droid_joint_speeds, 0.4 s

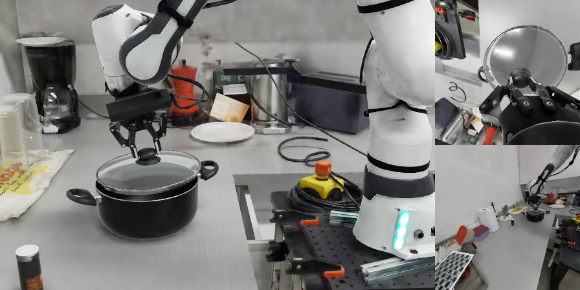R joints 1 19 -24 -122 -12 135 66, 492 -251 174, -17 -19 -97, 96 18 -21, 45. Camera 392 891 577, -5 -95 -32, -100 6 0

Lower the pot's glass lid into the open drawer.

[-0.06, -0.13, -0.09, -0.03, -0.13, -0.05, 0.04, 0.94]
